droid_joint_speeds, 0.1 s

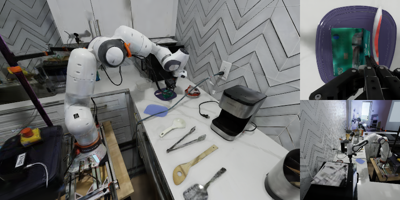R joints 5 21 3 -98 23 117 -12, 635 168 67, -7 36 -93, -13 92 36, 3. Camera 115 -564 573, 36 74 -57, 89 -45 -2

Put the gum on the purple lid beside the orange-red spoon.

[0.02, 0.04, 0.01, 0.00, 0.00, 0.01, 0.02, 0.98]
